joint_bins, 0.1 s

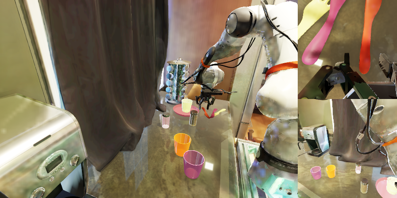R joints -56 32 -5 -115 7 148 3, 290 -530 9, 0 0 -100, 93 36 0, 55. Camera 235 544 502, 40 -83 -38, -90 -43 -1

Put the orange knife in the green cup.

128 128 128 128 128 128 128 39
